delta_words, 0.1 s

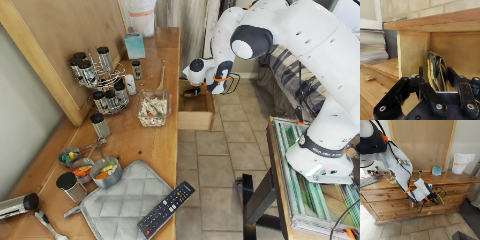R 109 661 1002, 9 80 60, -3 60 -80, 51. Camera 507, 0 69 73, 100 0 0

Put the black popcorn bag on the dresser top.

R right 7 up 17 near 12 tipnear 1 close 3
